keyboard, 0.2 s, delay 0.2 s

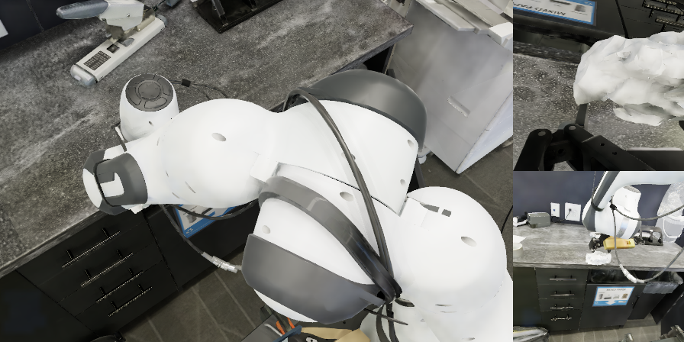R -241 842 541, -24 94 23, -67 1 -74, 88. Camera 942, 0 85 53, 100 0 0

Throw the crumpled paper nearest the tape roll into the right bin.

> a14 f2 w5 k2 q1 l3 x1
